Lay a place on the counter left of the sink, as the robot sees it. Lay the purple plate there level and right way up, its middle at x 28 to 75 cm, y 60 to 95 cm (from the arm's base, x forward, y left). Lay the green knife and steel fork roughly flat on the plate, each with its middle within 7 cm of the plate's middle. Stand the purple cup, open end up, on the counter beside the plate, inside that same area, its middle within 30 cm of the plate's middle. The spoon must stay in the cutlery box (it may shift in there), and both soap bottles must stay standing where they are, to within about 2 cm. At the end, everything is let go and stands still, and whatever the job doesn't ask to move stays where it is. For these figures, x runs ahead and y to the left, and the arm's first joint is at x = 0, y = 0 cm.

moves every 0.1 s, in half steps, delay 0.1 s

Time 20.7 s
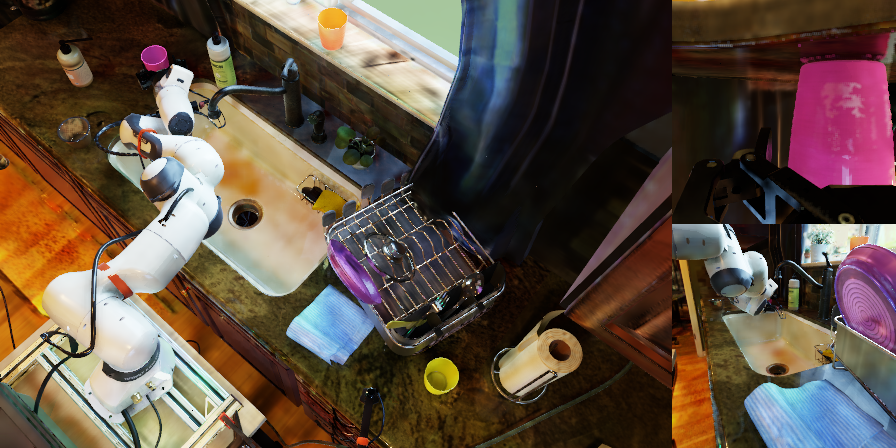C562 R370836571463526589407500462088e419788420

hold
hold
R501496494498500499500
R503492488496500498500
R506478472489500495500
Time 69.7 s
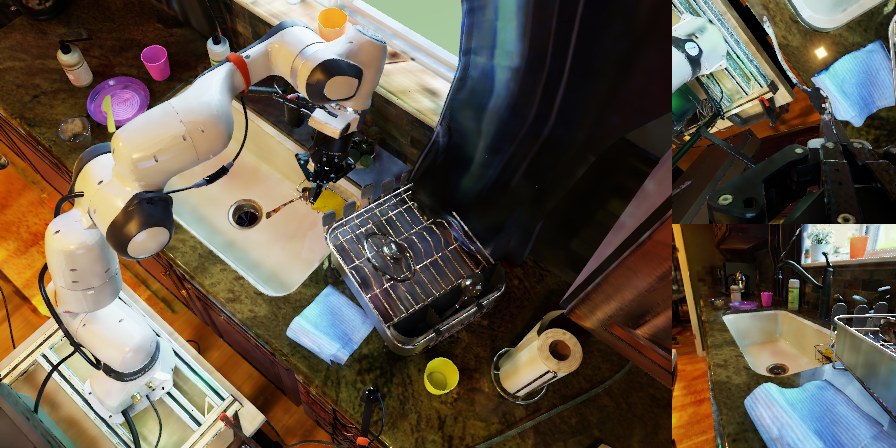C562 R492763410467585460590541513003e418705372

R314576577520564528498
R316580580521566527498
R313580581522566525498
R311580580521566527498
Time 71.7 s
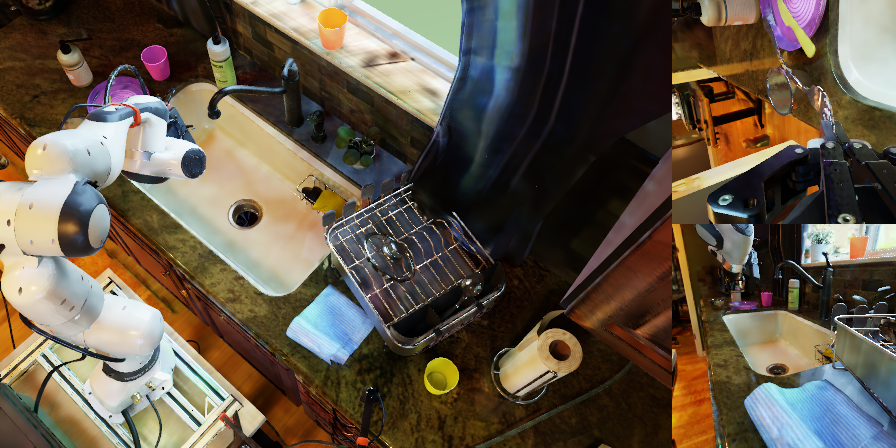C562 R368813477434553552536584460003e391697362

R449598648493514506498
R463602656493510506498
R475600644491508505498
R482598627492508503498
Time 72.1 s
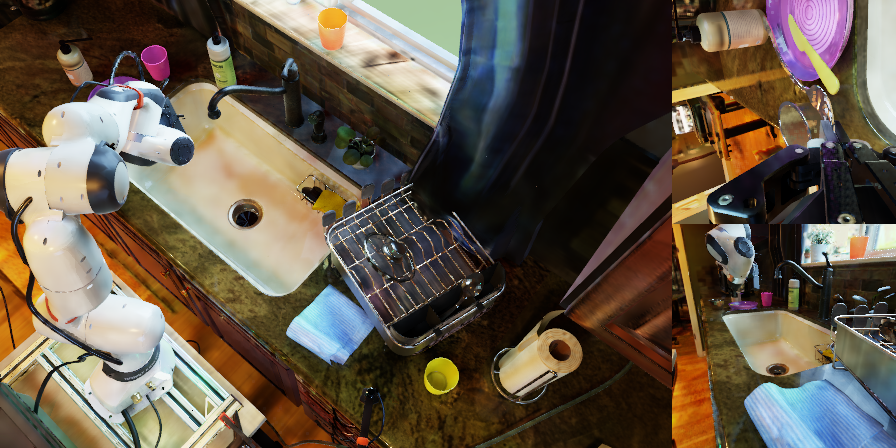C562 R358823497433550555531586459003e393704382

R487588597493508501498
R489578571493506501498
R494560543494506499498
R499548522494506498498
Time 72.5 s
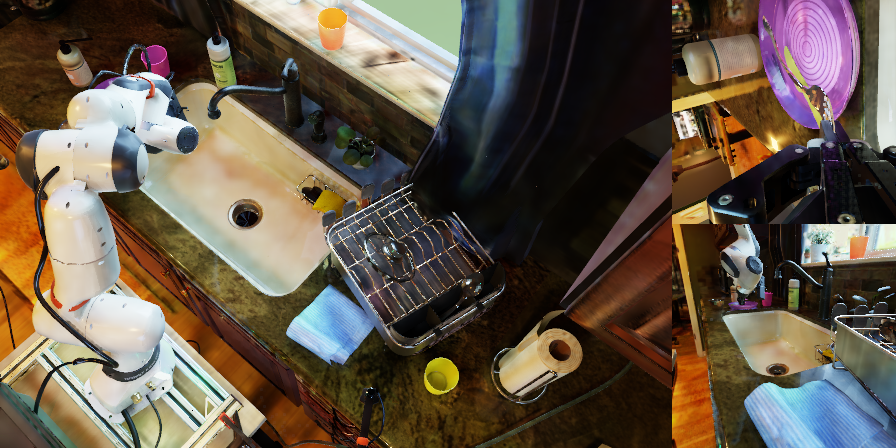C562 R356833512432549554529586458003e395715398

R502536505495506496498
R503526497495506496498
R503518493493506495498
R504514491493506497498
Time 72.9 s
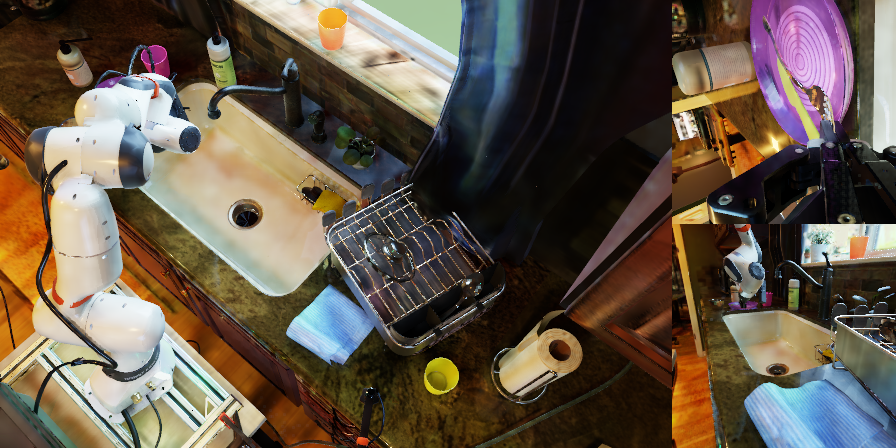C562 R355837515431549554528586458003e395719403

R502514490493506497522
R503514488493506497522
R501514487493506497520
R501512487494506498511
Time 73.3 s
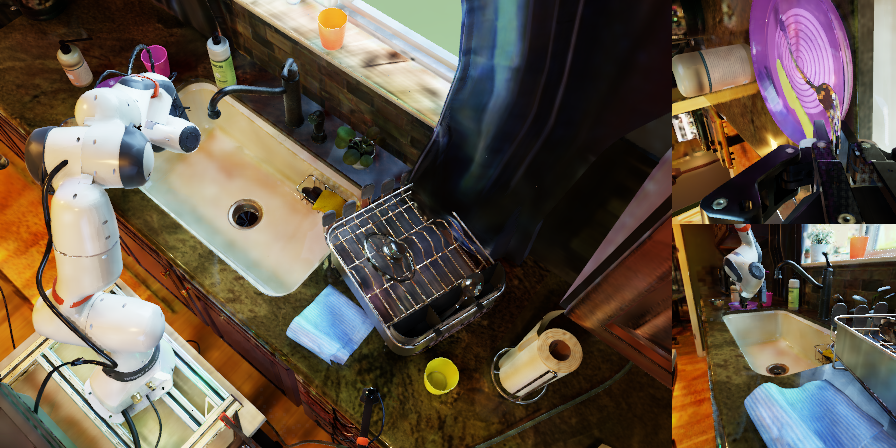C562 R356838515432549554529586458016e395719403

R499508487494504499500
R500504489
R501500492
R502498494
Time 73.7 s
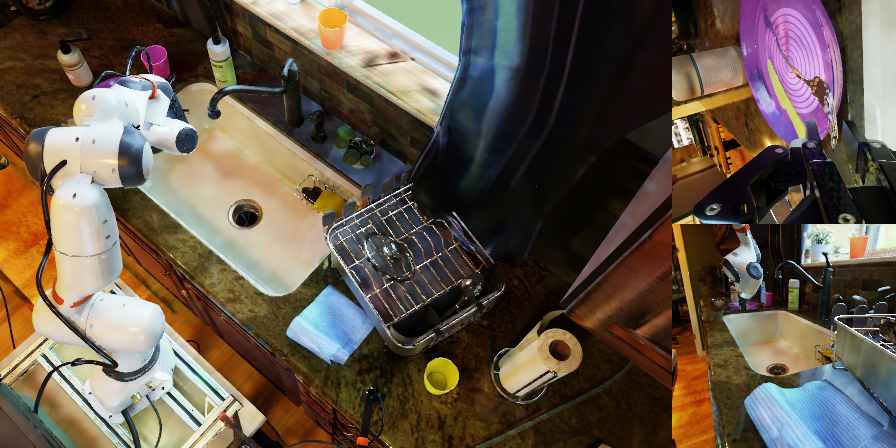C562 R356840514434551554529585456024e395719403

R502496496
R502494496
R502494496
R502494496
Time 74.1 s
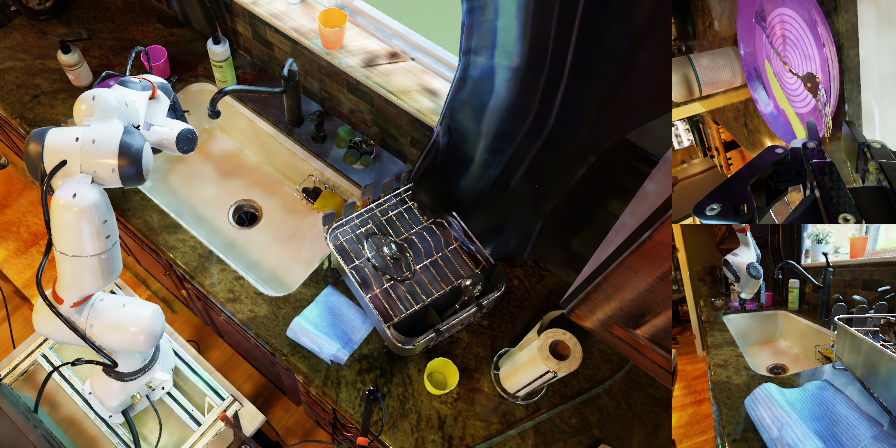C562 R356840514434551554528585455024e395719403

R502494496
R501494498
R501496498
hold
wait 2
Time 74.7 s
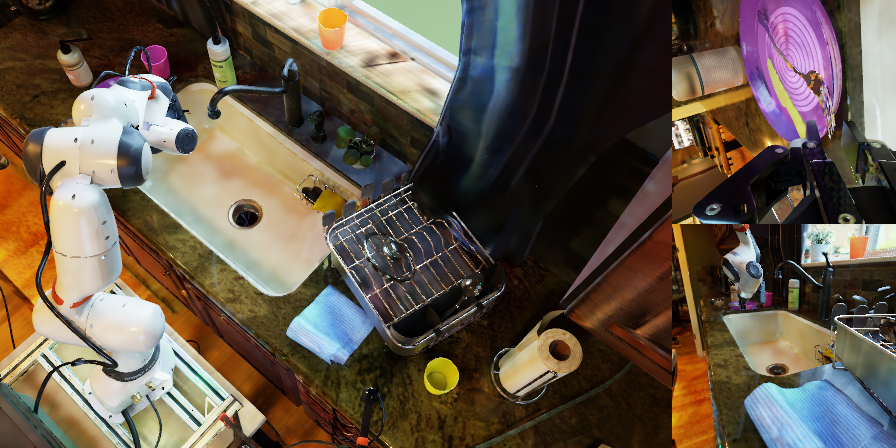C562 R356839514434551554528585455024e394718402

hold
R505498498
R506496496
R514488488500500500521
R518482484500500500521
R522464475502500501540
R521448467502498501540
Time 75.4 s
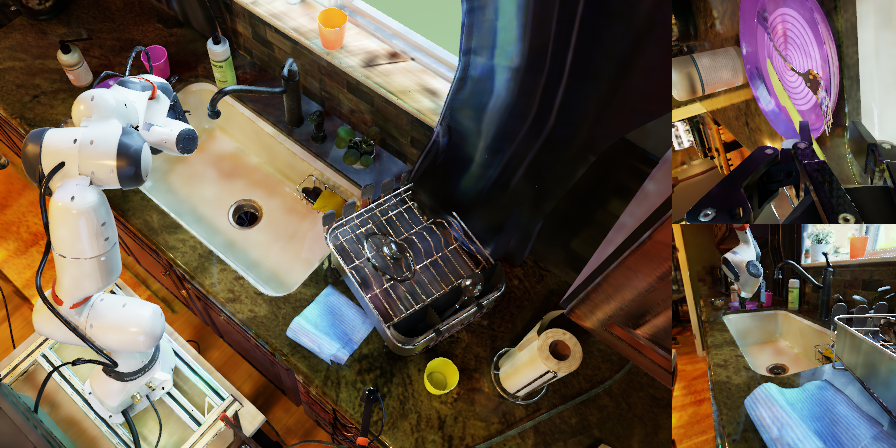C562 R357838513434552555528584455039e395717401

R515430461502498501540
R508418456501496503537
R497416455501496503528
R490418457501496503520
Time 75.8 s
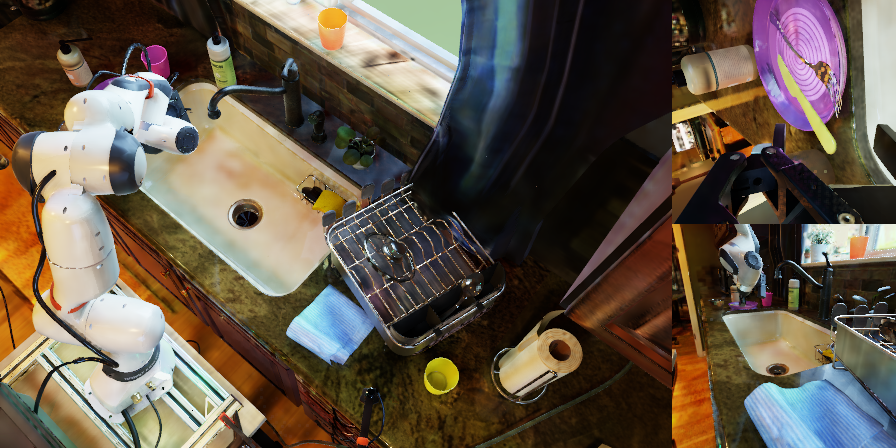C562 R360830509435552556529584455073e395711394

R487434464499496502511
R487450470
R489470480
R492486488
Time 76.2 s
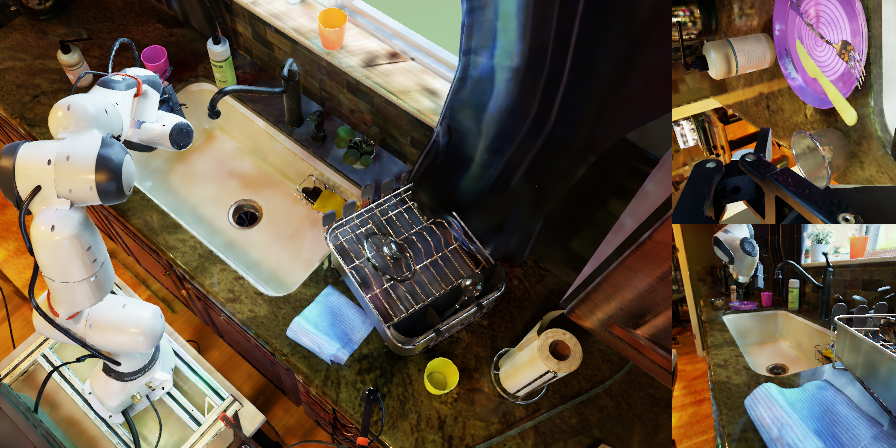C562 R359820505435552556529584455088e393706386

R494496493
R494500498
R494498499
R495496502
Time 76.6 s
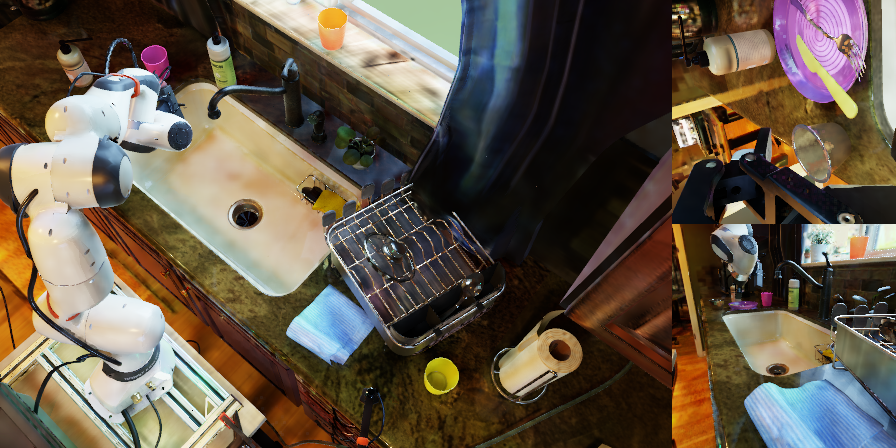C562 R359819503435552555529584454088e393705384

R495496502
R498496504
R500498504
R500498504
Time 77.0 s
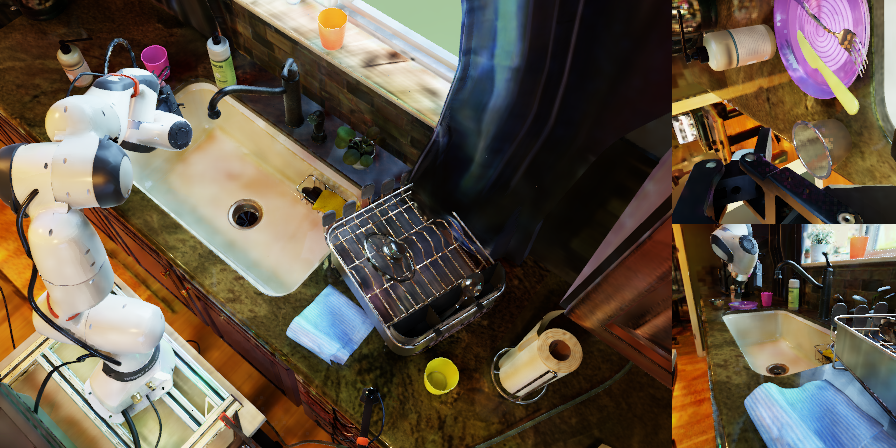C562 R358819503434552554529584455088e393705384

R500500504
R500500504
hold
hold
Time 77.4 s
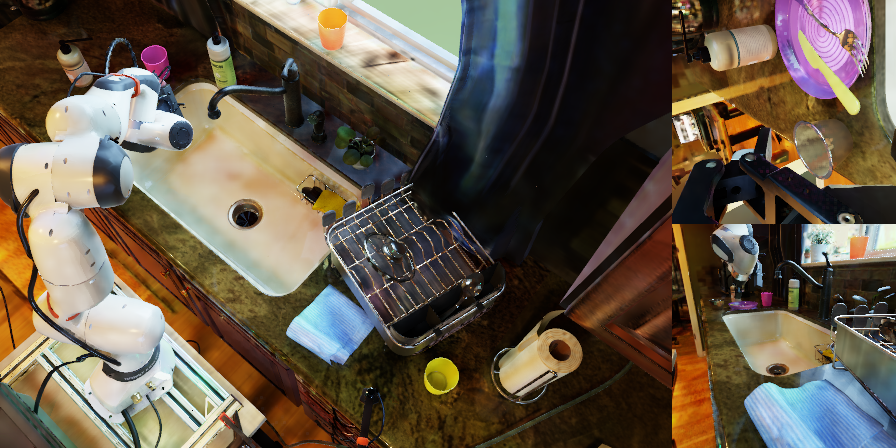C562 R358819503434552554529584455088e393705384

hold
hold
hold
hold
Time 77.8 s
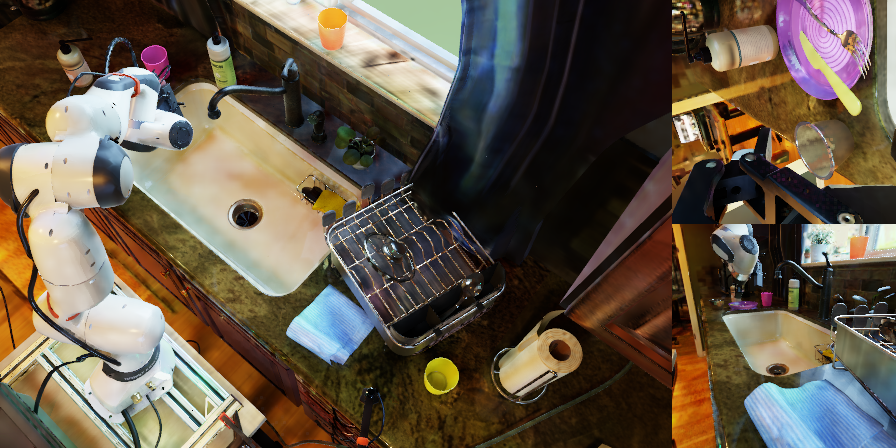C562 R358819503434552555529585455088e393705384

hold
hold
hold
hold
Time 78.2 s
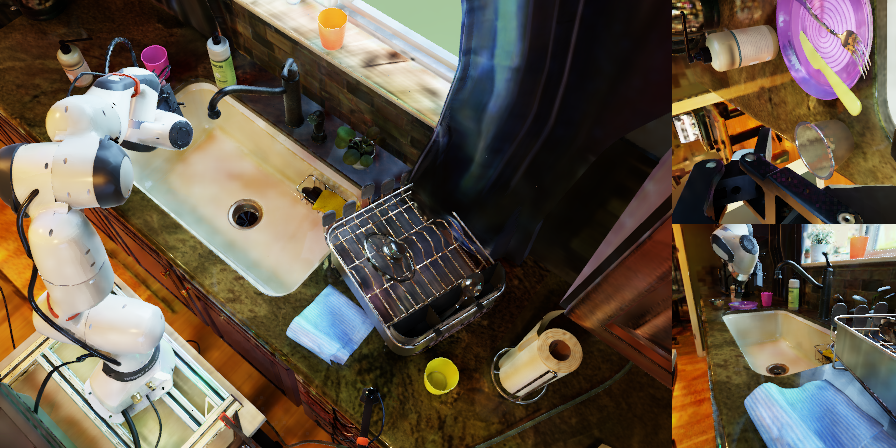C562 R358819503434552555529585455088e393705384

hold
hold
hold
hold
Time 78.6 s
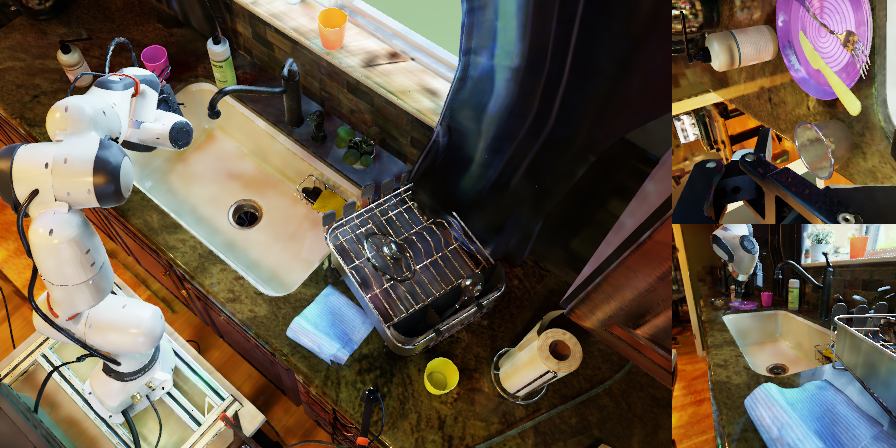C562 R358819503434552554529585455088e393705384

done
